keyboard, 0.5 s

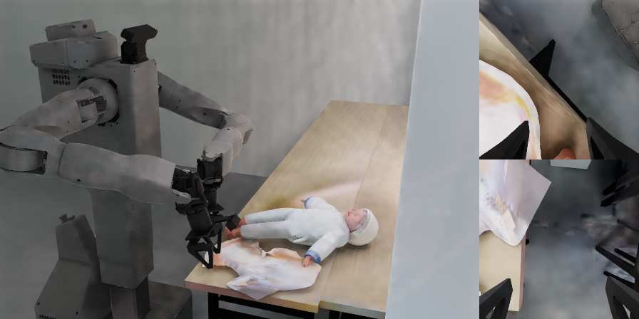R -72 740 1256, 31 95 -7, -24 0 -97, 79. L -108 808 1545, -6 100 -4, -51 0 86, 50. Base. Head 0 27. Camera 881, 0 34 94, 100 0 0

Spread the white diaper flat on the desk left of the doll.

R> x1 L> x1 B 24 -3 0.0
